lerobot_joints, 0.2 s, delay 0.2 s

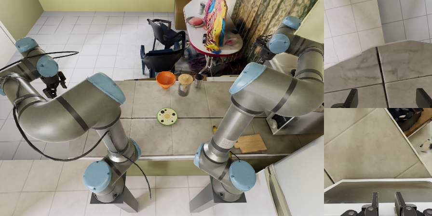R joints 55 -73 81 -97 -83 -91, 596 -517 264, 8 12 -99, 83 -56 0, 26. L joints -42 -92 -102 -78 90 -33, 430 581 242, 0 0 -100, 99 -17 0, 79. Camera -191 47 997, 57 -2 -82, -1 -100 1
{"right_j1.pos": 54.8, "right_j2.pos": -72.8, "right_j3.pos": 81.1, "right_j4.pos": -97.3, "right_j5.pos": -82.9, "right_j6.pos": -91.5, "right_grip.pos": 30, "left_j1.pos": -42.3, "left_j2.pos": -92.4, "left_j3.pos": -101.6, "left_j4.pos": -77.5, "left_j5.pos": 90.0, "left_j6.pos": -32.6, "left_grip.pos": 91}

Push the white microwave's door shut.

{"right_j1.pos": 53.4, "right_j2.pos": -73.6, "right_j3.pos": 81.7, "right_j4.pos": -96.2, "right_j5.pos": -85.0, "right_j6.pos": -99.9, "right_grip.pos": 30, "left_j1.pos": -42.3, "left_j2.pos": -92.4, "left_j3.pos": -101.6, "left_j4.pos": -77.5, "left_j5.pos": 90.0, "left_j6.pos": -32.6, "left_grip.pos": 91}
